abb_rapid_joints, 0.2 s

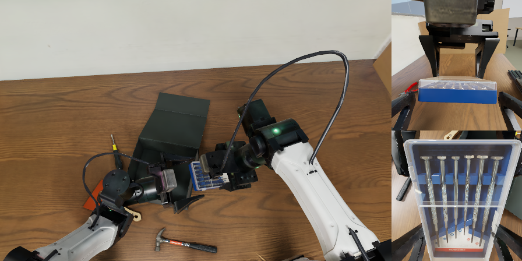R joints 15 86 77 -72 -31 -86, 259 -91 204, 0 52 -85, 98 19 11, 70. L joints -28 82 25 58 53 5, 247 -26 217, 17 -98 -2, -98 -17 -8, 91. Camera 42 -17 870, 46 -3 -89, -7 -100 0
T_ROB_R: MoveAbsJ [15.3,85.7,77.2,-71.8,-30.6,-86.2], vmax, fine, tool0;
T_ROB_R: g_MoveTo 69.5;
T_ROB_L: MoveAbsJ [-27.6,82.4,24.7,58.1,53.3,4.9], vmax, fine, tool0;
T_ROB_L: g_MoveTo 90.8;

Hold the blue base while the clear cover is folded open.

T_ROB_R: MoveAbsJ [15.3,85.7,77.2,-71.8,-30.5,-86.2], vmax, fine, tool0;
T_ROB_R: g_MoveTo 58.9;
T_ROB_L: MoveAbsJ [-27.6,82.6,24.5,59.4,53.1,5.0], vmax, fine, tool0;
